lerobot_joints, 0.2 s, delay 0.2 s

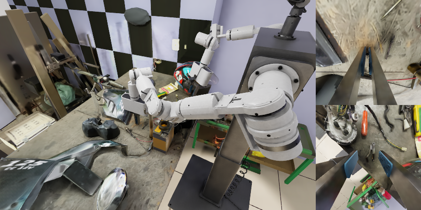R joints -17 84 20 -102 66 99 37, 333 -90 134, 17 21 -96, 77 -63 0, 44. L joints -145 -101 140 -44 -34 90 44, 552 216 20, 0 0 -100, -100 -7 0, 6. Camera 87 747 696, 41 -67 -62, -86 -51 0
{"right_j1.pos": -17.4, "right_j2.pos": 84.2, "right_j3.pos": 20.4, "right_j4.pos": -102.3, "right_j5.pos": 65.7, "right_j6.pos": 98.8, "right_j7.pos": 37.3, "right_grip.pos": 47, "left_j1.pos": -144.9, "left_j2.pos": -100.9, "left_j3.pos": 140.3, "left_j4.pos": -43.6, "left_j5.pos": -34.1, "left_j6.pos": 90.5, "left_j7.pos": 44.4, "left_grip.pos": 6}

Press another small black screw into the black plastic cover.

{"right_j1.pos": -17.4, "right_j2.pos": 84.2, "right_j3.pos": 20.4, "right_j4.pos": -102.3, "right_j5.pos": 65.7, "right_j6.pos": 98.8, "right_j7.pos": 37.3, "right_grip.pos": 48, "left_j1.pos": -144.7, "left_j2.pos": -92.6, "left_j3.pos": 135.3, "left_j4.pos": -64.4, "left_j5.pos": -33.3, "left_j6.pos": 99.6, "left_j7.pos": 24.0, "left_grip.pos": 2}
